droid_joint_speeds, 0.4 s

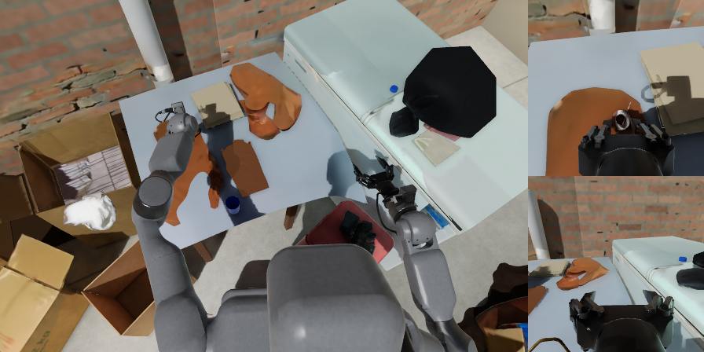R joints -78 45 50 119 46 -34 -8, 540 -328 201, 92 25 -29, 26 -96 1, 88. L joints -22 -69 83 -29 -131 33 -25, 824 341 19, 55 15 -82, 27 -96 0, 35. Camera 8 52 1175, 45 -3 -89, -4 -100 1

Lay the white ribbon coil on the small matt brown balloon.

[0.00, 0.00, 0.00, 0.00, 0.00, 0.00, 0.00, 0.00, -0.01, 0.01, 0.00, -0.02, 0.00, -0.02, -0.01, 0.68]
